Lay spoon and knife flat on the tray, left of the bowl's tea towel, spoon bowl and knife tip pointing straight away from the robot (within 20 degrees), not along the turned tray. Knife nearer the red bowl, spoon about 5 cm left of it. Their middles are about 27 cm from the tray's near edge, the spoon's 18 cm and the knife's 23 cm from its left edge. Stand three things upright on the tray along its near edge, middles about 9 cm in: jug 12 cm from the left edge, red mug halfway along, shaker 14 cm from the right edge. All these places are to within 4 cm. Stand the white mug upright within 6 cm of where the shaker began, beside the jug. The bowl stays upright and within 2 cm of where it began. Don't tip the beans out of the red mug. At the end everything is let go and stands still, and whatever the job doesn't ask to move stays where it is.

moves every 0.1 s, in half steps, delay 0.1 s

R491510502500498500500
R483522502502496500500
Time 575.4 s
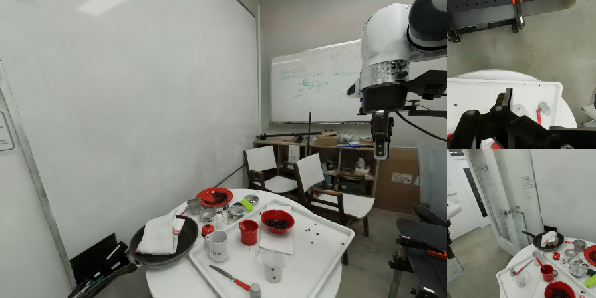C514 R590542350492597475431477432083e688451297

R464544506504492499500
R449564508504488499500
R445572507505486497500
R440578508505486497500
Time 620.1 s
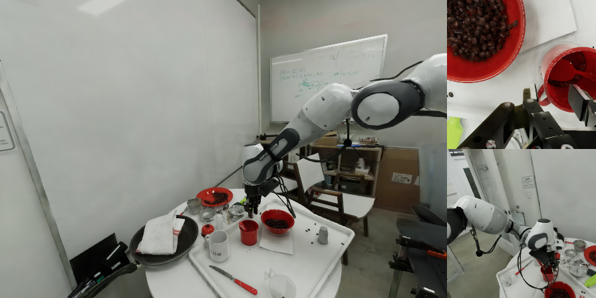C514 R526635437500600499434499425036e598508367

hold
hold
hold
hold
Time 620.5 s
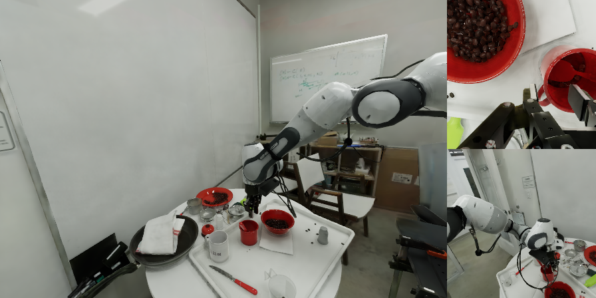C514 R526635437500600499434499425036e598507366

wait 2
R498510501
R498518501
R498540501
R497560503502500499500
R495570505
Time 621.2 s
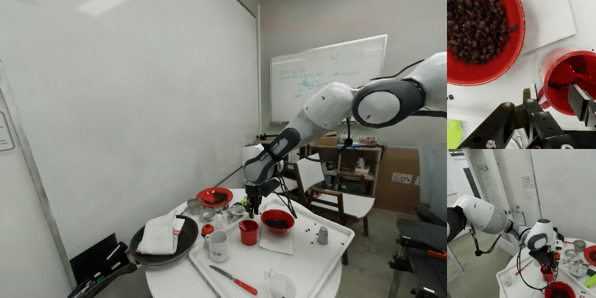C514 R527637436500600499434499425036e598508367

R492572508
R487562511
R482550514
R482538516
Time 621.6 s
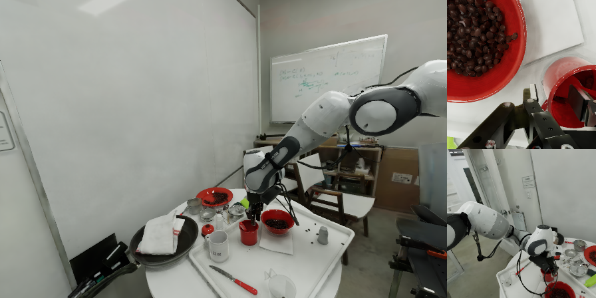C514 R529645435501600499434500424036e597512367

R482528516
R482522516
R482518516
R484516515
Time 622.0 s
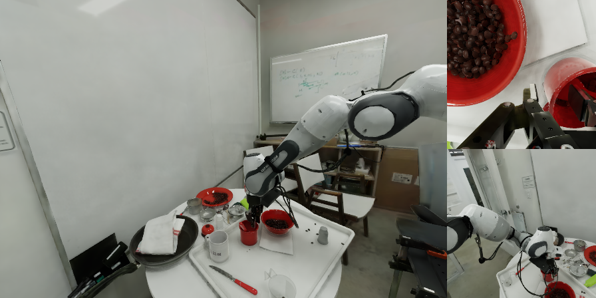C514 R528646435501600499435500424036e597515367

R484516515
R487516513501502502464
R487514513501502502464
R487506513501502502467
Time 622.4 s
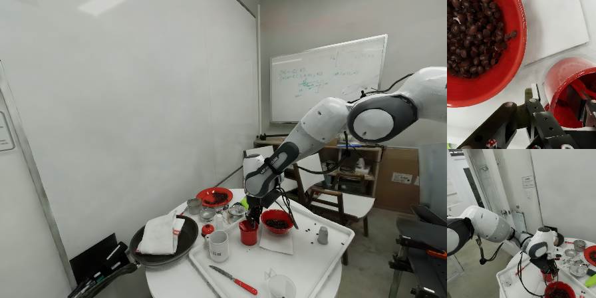C514 R528649435501600499435500424023e597517367

R487496513503502503476
R489492510501502502486
R497492505500502500493
R500494502500502500493
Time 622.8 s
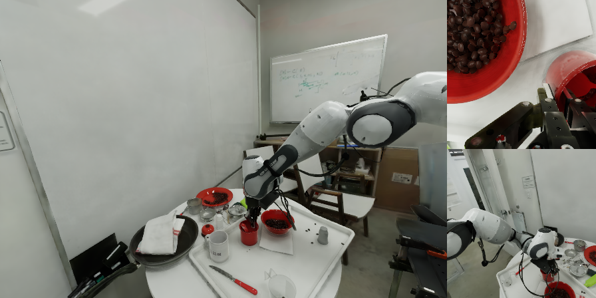C514 R526649437500600500434500425007e596519368

R500494500500502500493
R500494498
R503494497
R503494497
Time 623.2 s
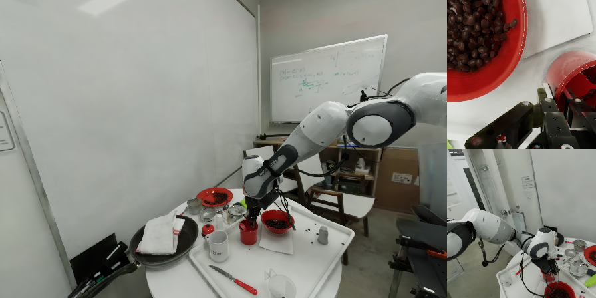C514 R526649438499600501434500425007e597519368

R503494497
R503490497
R503484497
R503468497
R503452497
R506446493
R511444488
R516458485
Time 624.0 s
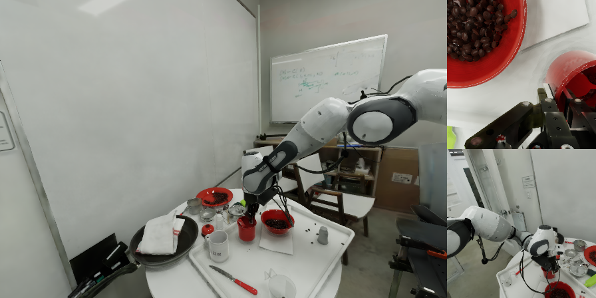C514 R524643439498600501434500425007e597516368

R518470484
R519484482
R519492482
R518494484
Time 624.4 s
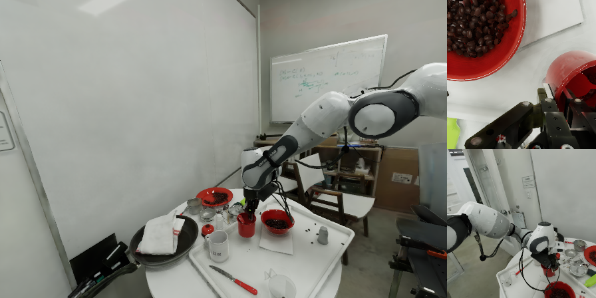C514 R524640439498600501434500425007e597513367

R516494485
R511492488
R508492492
R505494495
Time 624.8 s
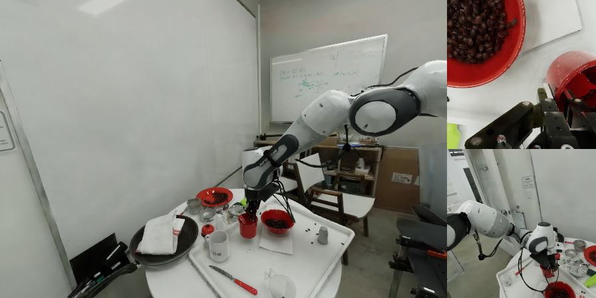C514 R526640437499600500434500425007e597511367

R502498499
hold
R499502504
R497504503
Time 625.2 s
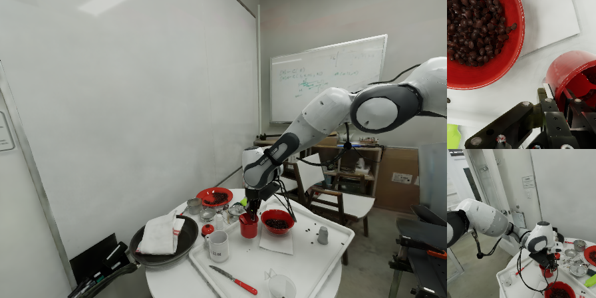C514 R527639437500600500434500425007e597510367

R497502503
R497502503
R497502503
R501504494
R507504487
R523504464
R538504445
R554500431
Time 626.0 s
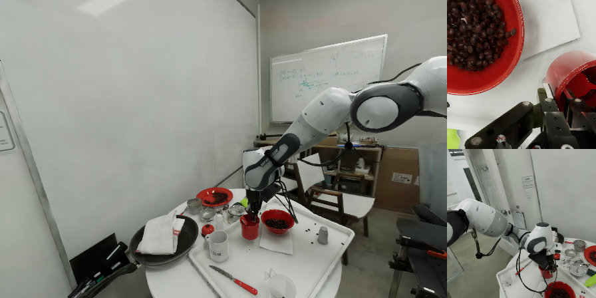C514 R529641434501600500434500425007e597507366

R564496421
R569490418
R575488417
R577486420
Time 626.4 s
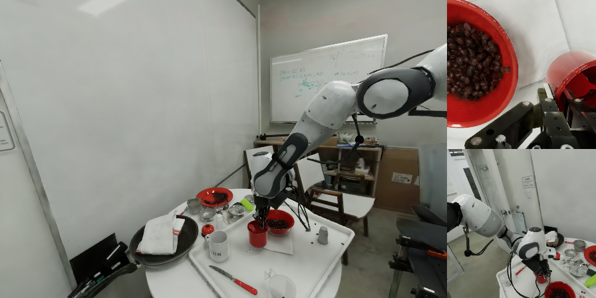C514 R538643424501600501434501425007e598499363

R577486420
R578488422
R578488424
R577488428
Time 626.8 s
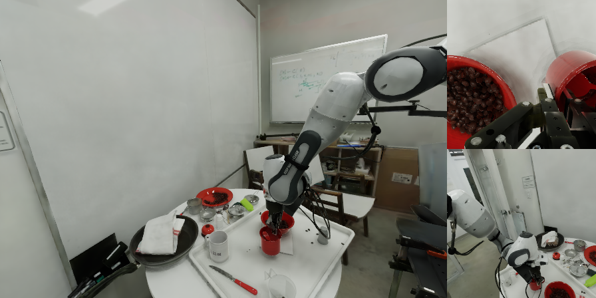C514 R550644414502600501434502425007e600491361

R578486432
R578486438499498506493
R575486446499498506493
R569488453499498506493
